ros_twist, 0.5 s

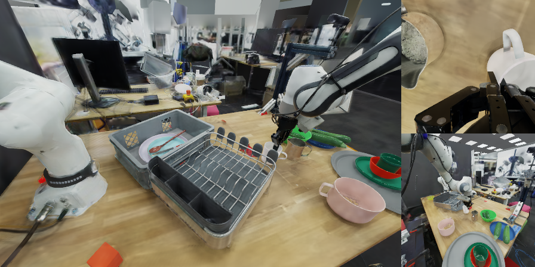R 638 75 77, 0 4 -100, -34 94 4, 5. Camera 193 573 520, 80 -25 -55, -28 -96 2

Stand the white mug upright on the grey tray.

twist: {linear: {x: -0.007, y: -0.010, z: 0.029}, angular: {x: -0.01, y: 0.00, z: 0.02}}
gripper: {position: 0.000}
